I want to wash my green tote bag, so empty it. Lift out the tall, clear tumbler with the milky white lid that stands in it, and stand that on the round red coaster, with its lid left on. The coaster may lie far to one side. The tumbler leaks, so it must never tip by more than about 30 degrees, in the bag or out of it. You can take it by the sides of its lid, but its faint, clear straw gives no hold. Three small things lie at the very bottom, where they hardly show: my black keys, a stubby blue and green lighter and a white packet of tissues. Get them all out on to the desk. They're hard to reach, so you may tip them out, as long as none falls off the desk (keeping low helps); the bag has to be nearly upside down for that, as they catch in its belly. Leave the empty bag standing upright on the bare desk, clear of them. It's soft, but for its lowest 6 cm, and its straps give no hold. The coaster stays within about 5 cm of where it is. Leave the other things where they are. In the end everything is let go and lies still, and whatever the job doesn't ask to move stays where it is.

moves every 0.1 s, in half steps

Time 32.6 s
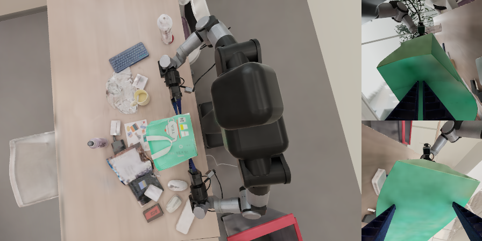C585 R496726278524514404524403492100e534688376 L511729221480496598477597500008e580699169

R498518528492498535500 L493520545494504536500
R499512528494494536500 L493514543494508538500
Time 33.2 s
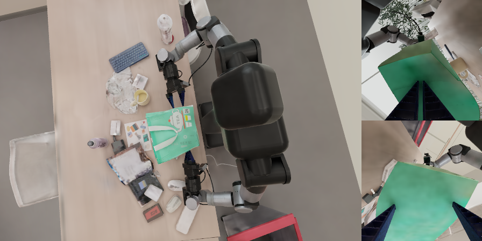C585 R496730289527521406558419499100e533688376 L509733232492503600443582493008e573703173

R497502530505484531500 L493504545485518532500e471496493
R497502530507484532500 L495504546483518530500
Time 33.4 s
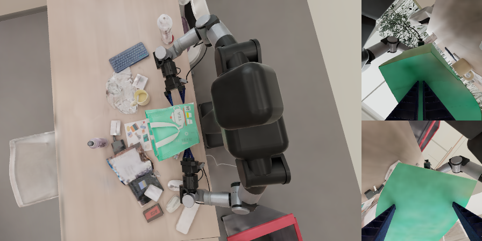C585 R495731293530527408567426500100e532686377 L508735235497509600434574491008e570702172

R497502530507484532500 L492500547483518530500
R497500530507486532500 L492500547481518529500
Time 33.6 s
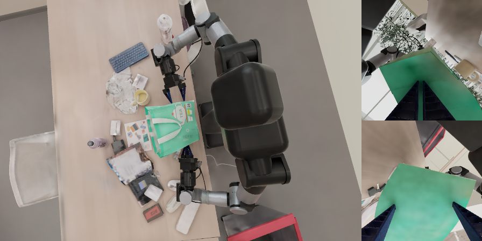C585 R495732297531534411575434501100e531684378 L507736239502517599426567490008e568702172

R497500530507486532500 L492502547481516531500
R501504533509488532500 L492502551481514531500
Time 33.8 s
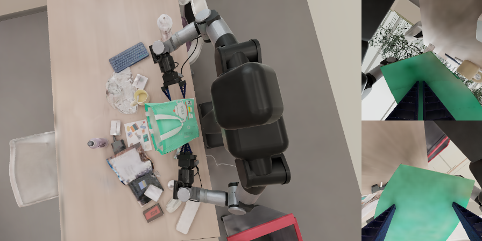C585 R494732301531541414582443502100e531681380 L506737243504525597419557489008e566702172

R500506535509490532500 L491504553481514531500
R502510535507492534500 L491504555483512532500
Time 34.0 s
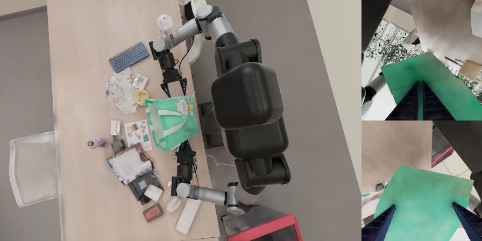C585 R494733305529546416587450503100e532679382 L506738246505532595414550488008e565702172

R500510536507494534500 L492504560482512534500
R502512541507494534500 L492506563482510534500
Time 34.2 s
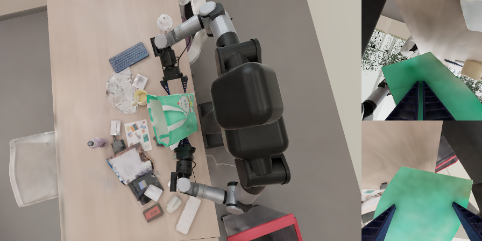C585 R494736311524554419593464504100e535675384 L504741252504542591407536488008e565703172

R501512543507494534500 L491504567482510534500
R503514545509496532500 L493506570483508532500
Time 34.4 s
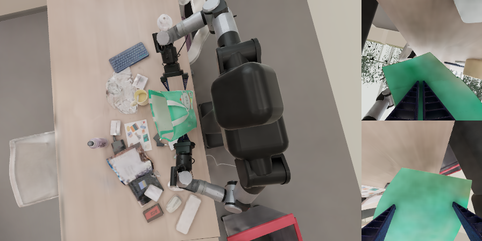C585 R494737315520558421596473504100e538673386 L504742256502548588404527488008e564703173

R503516545509498532500 L491506569483506532500
R503520545509498534500 L492508572483506532500
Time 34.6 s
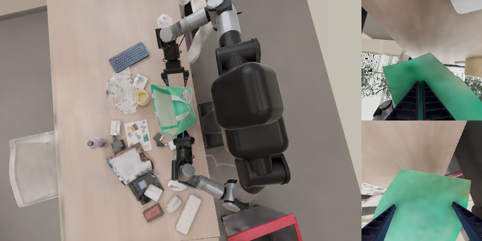C585 R493740322511565424599488504100e543670388 L502745263497557582401512488008e563705175

R503524545509500534500 L494510574482506534500
R503528543509500532500 L494514574484504534500
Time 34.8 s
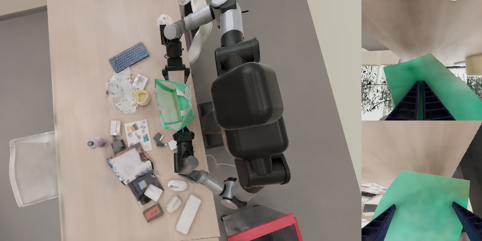C585 R493743328502569428600501504100e548668388 L501748269491563577401499489008e563706178

R504528539507502530500 L497516570485504530500
R505516517503500519500 L500504551493502517500
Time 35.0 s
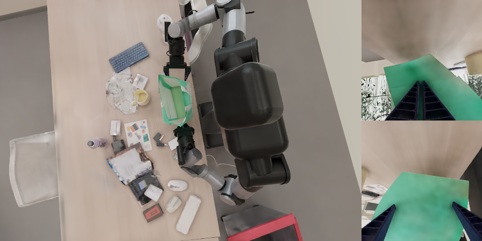C585 R493746333495572430599510503100e553668388 L500751273486567573401489490008e563708181

R505518509502502514500 L501504545498502514500
R501520506501500516500e532522489 L497510542495500515500
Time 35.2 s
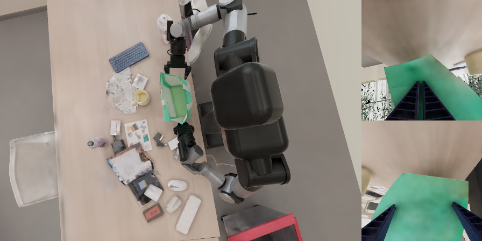C585 R492749335490573432599516503100e555669388 L499753276482569570402484491008e563709183

R507520507500500512500 L505512543496502514500
R506514503498500510500 L504504539500502512500
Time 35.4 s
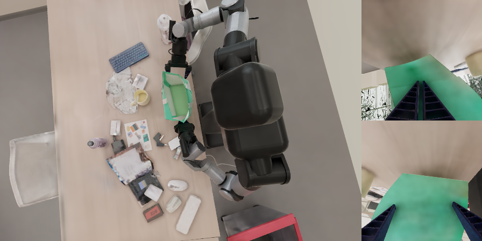C585 R492750337488573433598519503100e558671387 L499755277480570568402480492008e563710185

R505508495497500506500 L503494531503502507500
R504506490497500504500 L504494527503500505500
